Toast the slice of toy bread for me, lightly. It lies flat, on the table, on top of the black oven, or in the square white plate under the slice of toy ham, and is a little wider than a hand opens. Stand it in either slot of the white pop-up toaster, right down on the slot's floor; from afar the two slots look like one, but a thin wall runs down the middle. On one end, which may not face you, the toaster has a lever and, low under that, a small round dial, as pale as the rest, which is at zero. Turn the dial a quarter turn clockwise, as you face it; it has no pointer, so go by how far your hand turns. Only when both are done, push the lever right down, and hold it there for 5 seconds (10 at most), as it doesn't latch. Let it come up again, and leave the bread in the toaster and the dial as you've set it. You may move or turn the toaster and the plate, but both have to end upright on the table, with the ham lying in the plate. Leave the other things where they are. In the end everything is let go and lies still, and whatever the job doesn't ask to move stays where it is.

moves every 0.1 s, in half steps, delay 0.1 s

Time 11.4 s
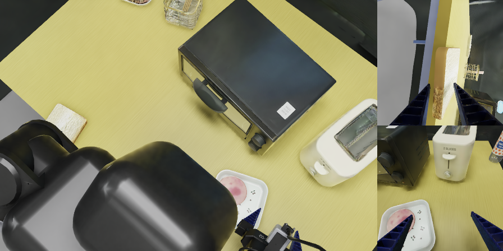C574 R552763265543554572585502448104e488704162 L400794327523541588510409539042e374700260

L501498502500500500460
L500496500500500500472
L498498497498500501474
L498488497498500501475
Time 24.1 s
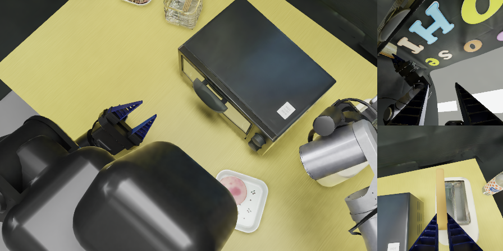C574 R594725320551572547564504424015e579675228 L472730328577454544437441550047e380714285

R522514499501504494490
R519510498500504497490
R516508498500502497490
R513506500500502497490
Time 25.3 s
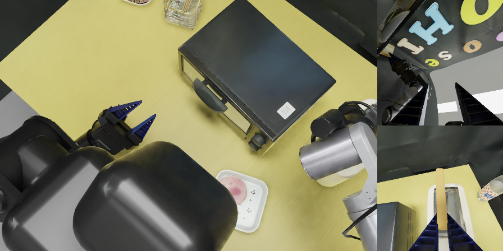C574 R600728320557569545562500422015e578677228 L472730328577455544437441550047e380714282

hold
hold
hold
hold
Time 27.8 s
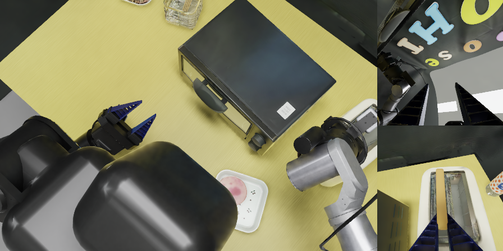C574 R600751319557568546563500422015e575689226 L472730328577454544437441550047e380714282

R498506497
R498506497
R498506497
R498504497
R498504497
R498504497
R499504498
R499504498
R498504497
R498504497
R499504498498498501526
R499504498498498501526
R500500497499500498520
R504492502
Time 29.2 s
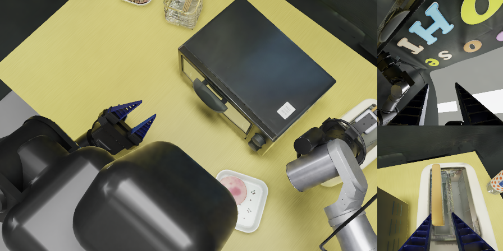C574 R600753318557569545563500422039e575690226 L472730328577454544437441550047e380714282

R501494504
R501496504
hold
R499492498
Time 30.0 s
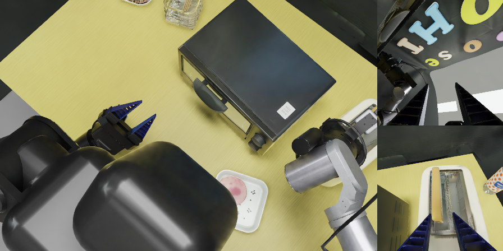C574 R597746316557569545563499422039e576688224 L472730328577454544437441550047e380714282

R440492470503494500500
R443508468500494500500
R444514469500494497500
R442522466500494497500
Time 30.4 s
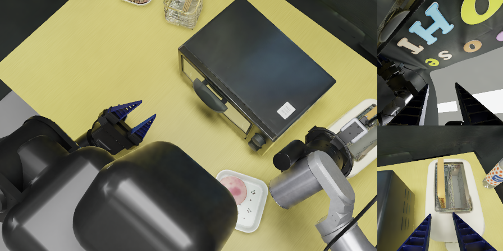C574 R586745311556567549565500424039e576689221 L472730328577454544437441550047e380714282

R435530464499492498500e486540478
R456520475e488532484
R461528475499496496500
R459534469502496489500
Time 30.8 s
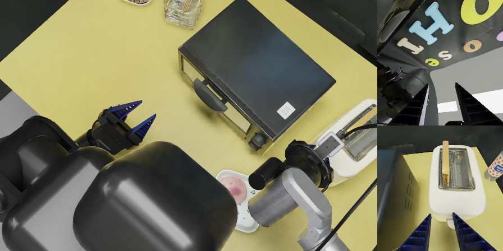C574 R578749305557565551568498427039e573695218 L472730328577454544437441550047e380714282

R443550461497494490500
R464532475498498494500
R476540478498498487500
R486552475498498477500
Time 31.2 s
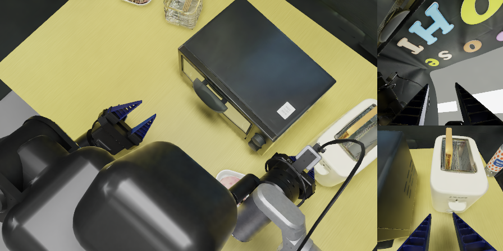C574 R570756301561559553569492428039e569702217 L472730328577454544437441550047e380714282

R481564469493500480500
R499564476492502476500e458552497
R511564482493502470500e452554496
R512558479493502478500
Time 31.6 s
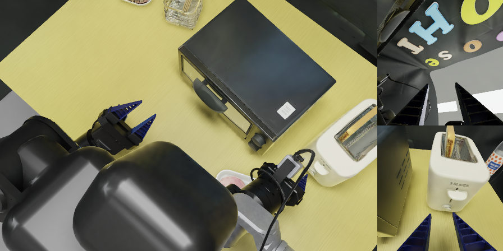C574 R569769296571549550566477429039e562711218 L472730328577454544437441550047e380714282

R515546486494502482500
R517538492494502482500
R515536494495502484500e468528497
R514528495498502487500e468526491
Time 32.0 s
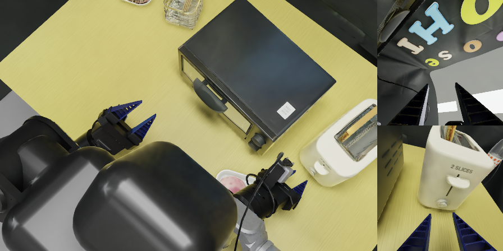C574 R572776295577541548562466429039e556716219 L472730328577454544437441550047e380714282

R511524492497502490500
R506514495498500494500
R505514496496500495500
R506512498498502494500
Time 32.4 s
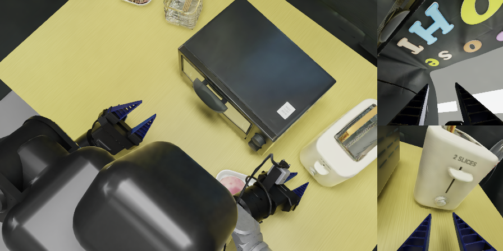C574 R574780294580538547560462430039e552720218 L472730328577454544437441550047e380714282

R506512498498502494500e481514494
R506512498498500494500e480514490
R506514495499502496500
R505510496499502496500
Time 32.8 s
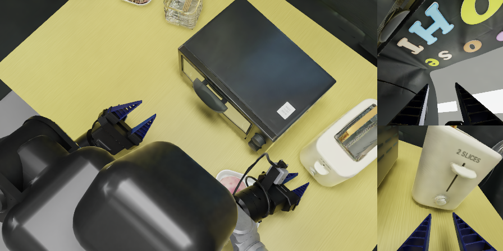C574 R575782294582535546558458430039e549722218 L472730328577454544437441550047e380714282

R502506499
hold
hold
hold
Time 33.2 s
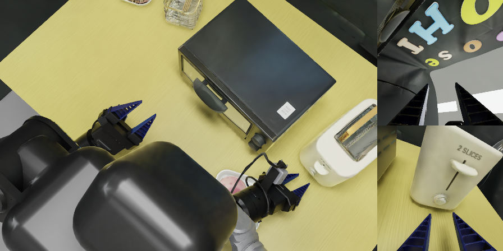C574 R575783294582534546557458429039e548722219 L472730328577454544437441550047e380714282

hold
R505500504
R512500509
R518500514
R521498514
R518498514
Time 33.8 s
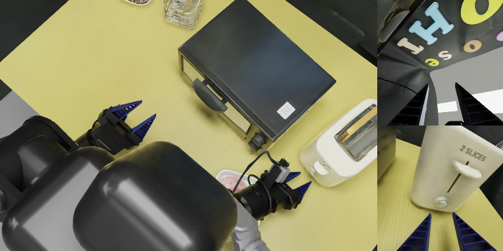C574 R578783296582534546557458430039e549722220 L472730328577454544437441550047e380714282

R513498510
R510498507e496502495
R509498508e496502495
R512502506
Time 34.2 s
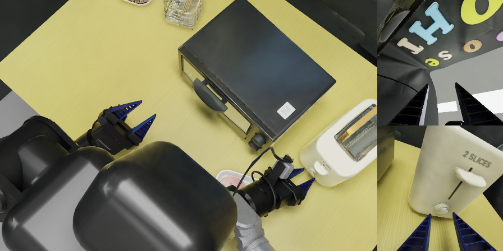C574 R580783298582534546557458430039e549722220 L472730328577454544437441550047e380714282

R509500506
R508498507
R508498507
R505498504
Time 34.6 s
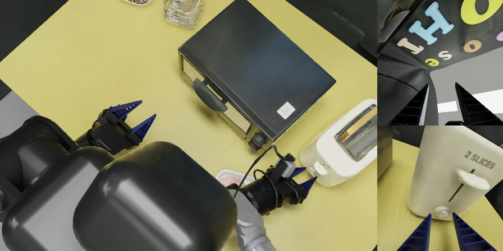C574 R581783299582534546557458430039e549722220 L472730328577454544437441550047e380714282

R504498502
hold
hold
R503498500500500500477
R503498500500500500477
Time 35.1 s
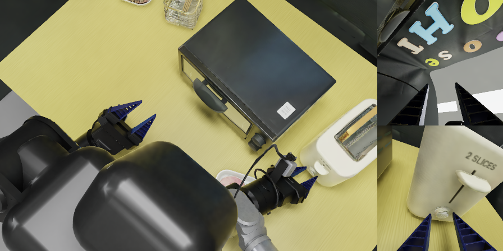C574 R582783299582534546557458429030e549721221 L472730328577454544437441550047e380714282

R500498500500500500487
R500498500500500500490
R501498502500500500490
R500500500500500500490
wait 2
R500500500505500504490
R500500500510500507490
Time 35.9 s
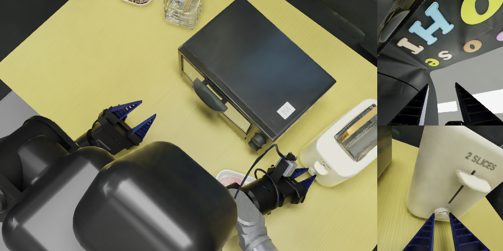C574 R582783299582535546557459429028e550721220 L472730328577454544437441550047e380714282

R500500500517500512490
R500500500519500516490
R500500500523500520490
R500500500526500521490
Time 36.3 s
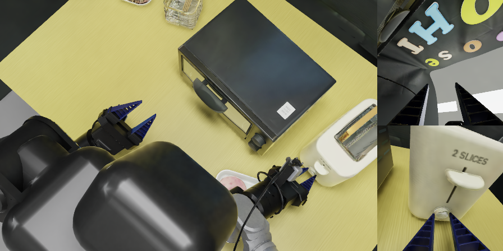C574 R582783299578537551561476424028e552720215 L472730328577454544437441550047e380714282

R500500500528500521490
R500500500530500523490
R500500500528498524490
R500500500528498524490
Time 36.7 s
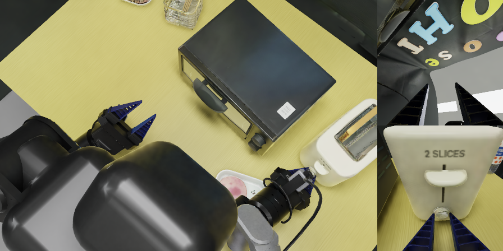C574 R581783299571537559563503422028e554718208 L472730328577454544437441550047e380714282

R500500500528500524490e500494460
R502498499528500524490e495496461
R502500499528500524490
R502500499530500523490
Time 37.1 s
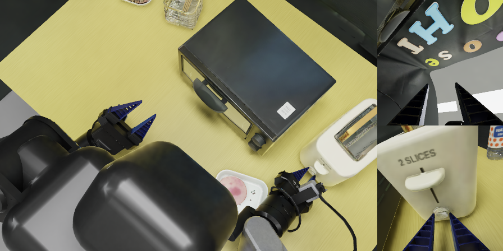C574 R581783299565536567560530426027e555716201 L472730328577454544437441550047e380714282

R502500499528500521490
R502500496527500522490
R503500498527500522490
R503500498527502522490
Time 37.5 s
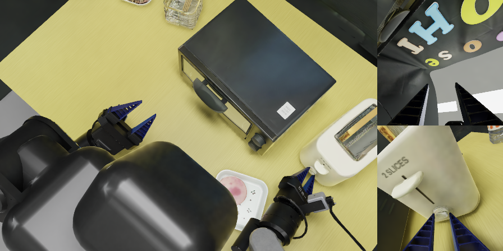C574 R581783299559532575553555435027e555715196 L472730328577454544437441550047e380714282

R502500496528502521490
R502502496528500521490
R502504496527500522490
R502502499527500522490
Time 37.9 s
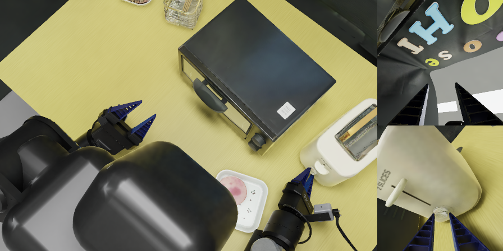C574 R581783299554525581541576449027e553716194 L472730328577454544437441550047e380714282

R502502499527500522490
R503502498527500522490e488512504
R503502498519502516490e489510506
R503502498513502510490
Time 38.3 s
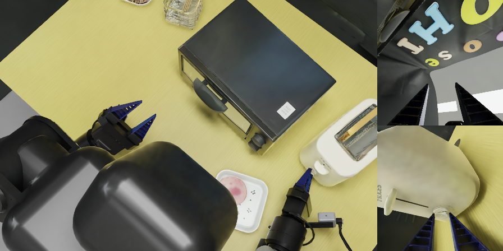C574 R581783299550518584529589464027e552717195 L472730328577454544437441550047e380714282

R503500498508502504490
hold
hold
hold
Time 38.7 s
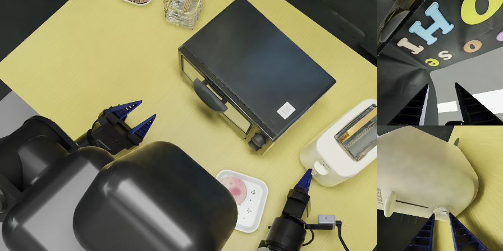C574 R581783299551516585527591467027e552718196 L472730328577454544437441550047e380714282

hold
R503500500500500500514
R503500500500500500512
R502500499500500500508
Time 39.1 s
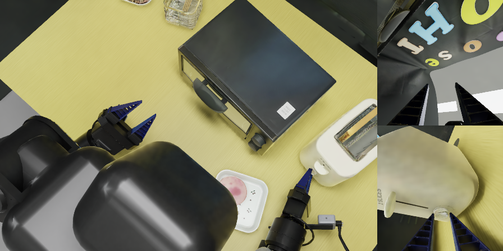C574 R581782299551515585527591468037e552718196 L472730328577454544437441550047e380714282

hold
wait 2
R491502492
R481500484
R461484485492498496500
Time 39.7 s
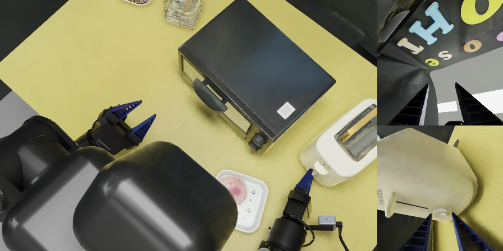C574 R581782298551515585527590467037e552717193 L472730328577454544437441550047e380714282

R449470486484498492500
R454452495479496488500
R462446503472496483500
R473444508471496482500
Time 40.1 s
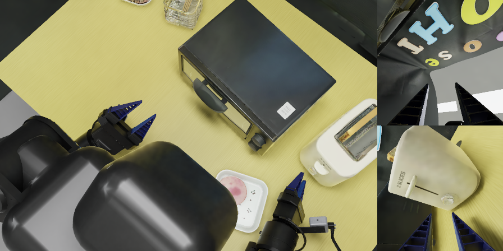C574 R574776295552525581537579451037e552713187 L472730328577454544437441550047e380714282

R477448510472496483500
R486452508471496482500
R488452511473496480500
R491458512473496480500
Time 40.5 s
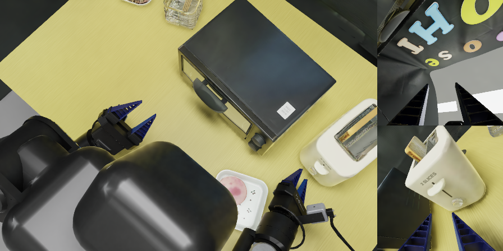C574 R572768295556536575548559436037e557709187 L472730328577454544437441550047e380714282

R494460509470496480500
R499462508470494480500
R502464509470494480500e511502532
R509468508470496480500e508506534
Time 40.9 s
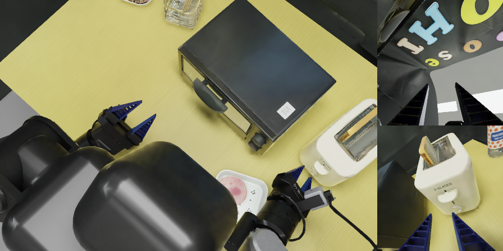C574 R573762296560544567558534426037e561708193 L472730328577454544437441550047e380714282

R510468510471498482500
R516476511477496482500
R513484510483496488500
R514494505486498491500
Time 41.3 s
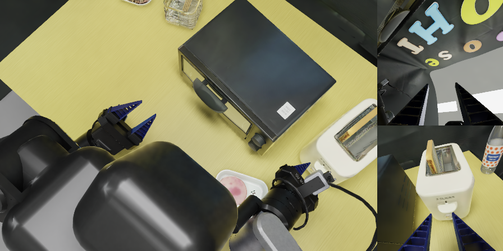C574 R577757297565549558562511422037e563708200 L472730328577454544437441550047e380714282

R511494504488498491500
R507496502494500495500
R504498502495500496500
R507500502494498495500
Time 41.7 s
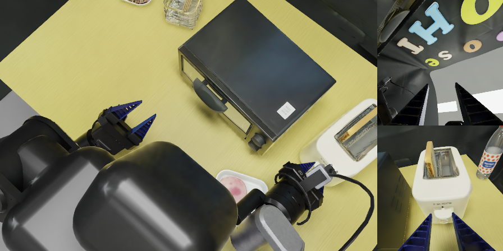C574 R579757297566550556562505422037e564708203 L472730328577454544437441550047e380714282

R510500503494498495500
R507500502495498496500
hold
hold
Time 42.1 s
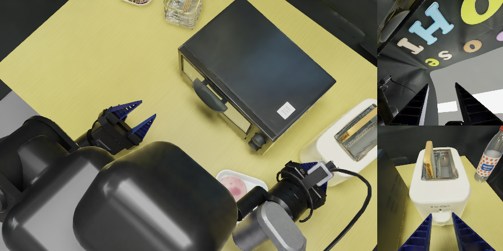C574 R580757297567550555563501422037e565707204 L472730328577454544437441550047e380714282

hold
hold
R498502501500500500472
R500506503500500500472
R502512503500500500483
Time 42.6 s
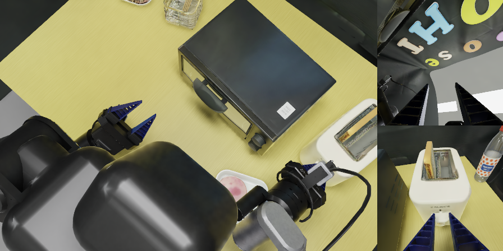C574 R580757297567550555563500422011e565707204 L472730328577454544437441550047e380714282

R504516505
R502528503
R500540500
R499548498
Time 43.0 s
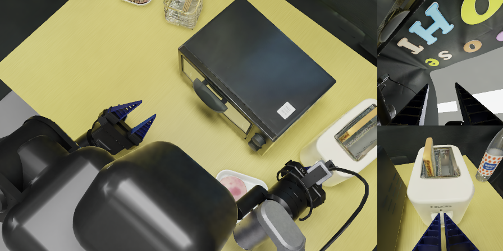C574 R581762298567549555563500422009e564709205 L472730328577454544437441550047e380714282

R498546497
R498540497
R498526497
R498522497
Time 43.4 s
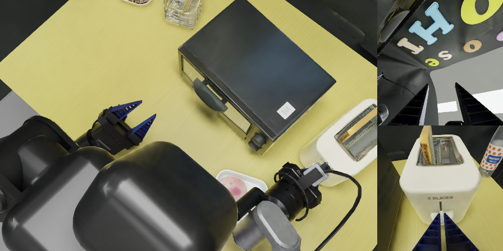C574 R581768298567549555563500422008e562711205 L472730328577454544437441550047e380714282

R498522497
R498524497
R498520497
R498518497
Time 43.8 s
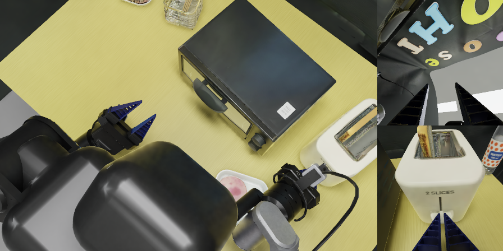C574 R581772298567549555563500422008e561712205 L472730328577454544437441550047e380714282

R498514497e489510496
R498516497e488510494
R498518497
R498514497
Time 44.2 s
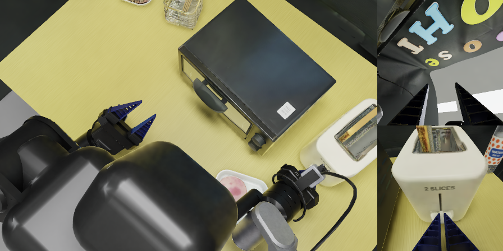C574 R581774298568549555563500422008e559713205 L472730328577454544437441550047e380714282

R498508497
R496508495
R496508495
R496508495
R496508495
R496508495
R496508495
R496508495
R496508495
R496508495
R496508495
R496508495
R496508495
R496508495
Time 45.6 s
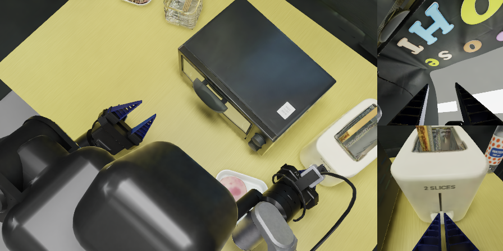C574 R582774298568549555563500422008e559713205 L472730328577454544437441550047e380714282

R496508495
R496508495
R496508495
R496508495
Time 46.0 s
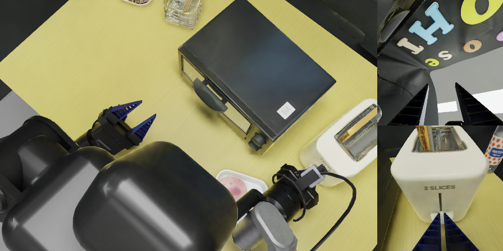C574 R582774298568549555563500422008e559713205 L472730328577454544437441550047e380714282

R496508495
R496508495
R496508495
R496508495
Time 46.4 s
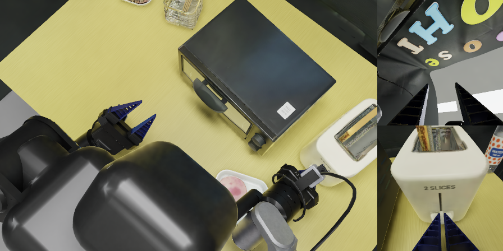C574 R582774298568549555563500422008e559713205 L472730328577454544437441550047e380714282

R496508495
R496508495
R496508495
R496508495
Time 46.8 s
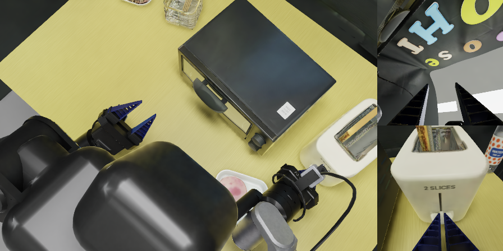C574 R582774298568549555563500422008e559713205 L472730328577454544437441550047e380714282

R496508495
R496508495
R496508495
R496508495
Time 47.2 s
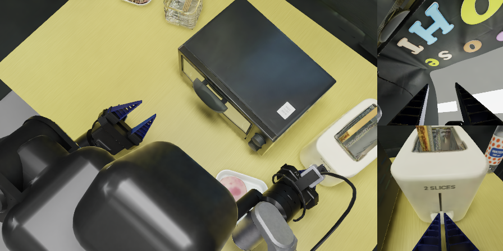C574 R582774298568549555563500422008e559713205 L472730328577454544437441550047e380714282

R496508495
R496508495
R496508495
R496508495
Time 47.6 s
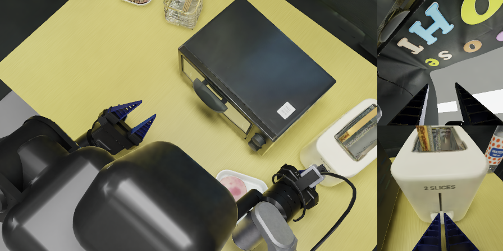C574 R582774298568549555563500422008e559713205 L472730328577454544437441550047e380714282

R496508495
R496508495
R496508495
R496508495
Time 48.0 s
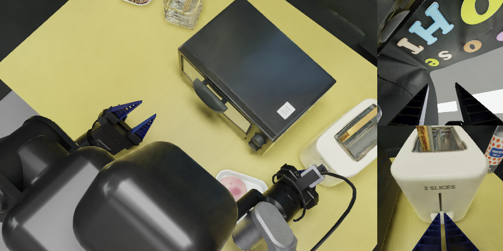C574 R582774298568549555563500422008e559713205 L472730328577454544437441550047e380714282

R496508495
R496508495
R496508495
R496508495
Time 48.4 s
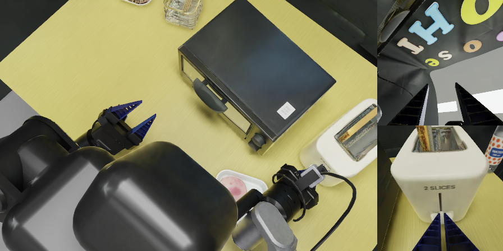C574 R582774298568549555563500422008e559713205 L472730328577454544437441550047e380714282

R496508495
R496508495
R496508495
R496508495
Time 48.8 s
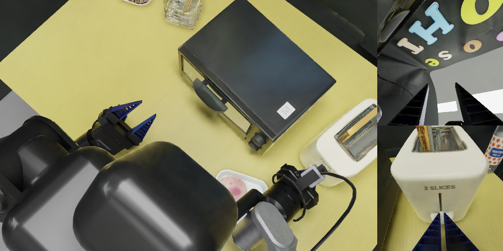C574 R582774298568549555563500422008e559713205 L472730328577454544437441550047e380714282

R496508495
R496508495
R496508495
R496508495
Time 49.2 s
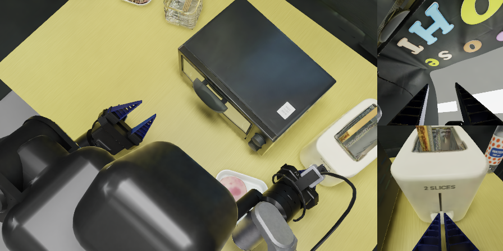C574 R582774298568549555563500422008e559713205 L472730328577454544437441550047e380714282

R496508495
R496508495
R496508495
R496508495
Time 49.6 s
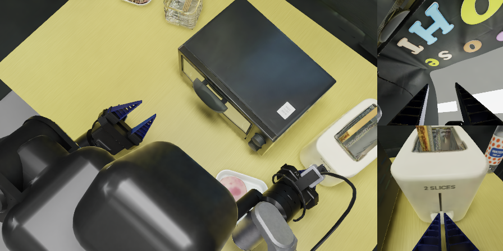C574 R582774298568549555563500422008e559713205 L472730328577454544437441550047e380714282

R496508495
R496508495
R496508495
R496508495
